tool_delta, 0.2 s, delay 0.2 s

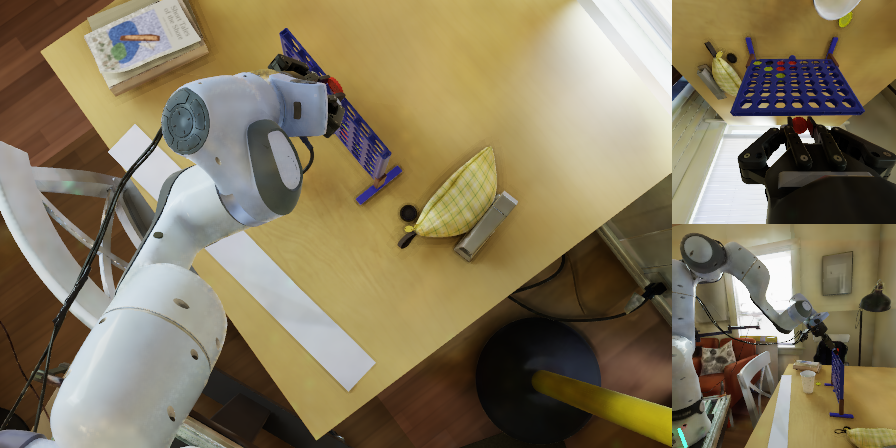R -11 994 318, 45 82 36, -63 0 78, 31. Camera 1266, 0 99 12, 100 0 0

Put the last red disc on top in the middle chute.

R506499507500500500486
